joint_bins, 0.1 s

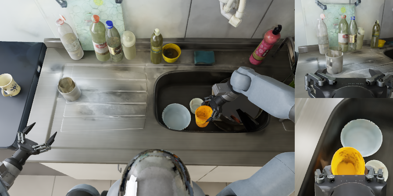R joints -122 -42 64 90 47 4 -57, 439 -229 140, -14 36 -92, 96 28 -4, 73. L joints 105 -67 -100 -117 -39 23 64, 302 457 295, 90 -35 -26, -36 -93 -1, 103. Camera -1 3 1209, 44 4 -90, 4 -100 -3

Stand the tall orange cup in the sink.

124 127 128 126 128 129 131 142 128 128 128 128 128 128 128 255
